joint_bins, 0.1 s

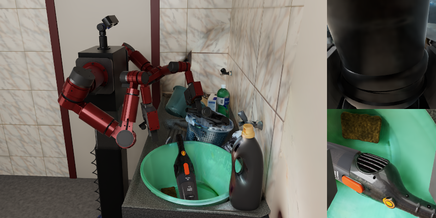R joints 148 -84 64 115 55 -149 43, 327 -382 249, 14 3 -99, -36 93 -2, 54. L joints -144 -122 135 -51 -28 69 98, 532 -62 261, 25 -57 -78, -35 70 -62, 45. Camera 490 -1494 791, -10 93 -34, 99 10 0

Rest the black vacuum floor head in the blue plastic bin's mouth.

128 128 128 128 128 128 128 178 126 130 133 129 122 126 125 202
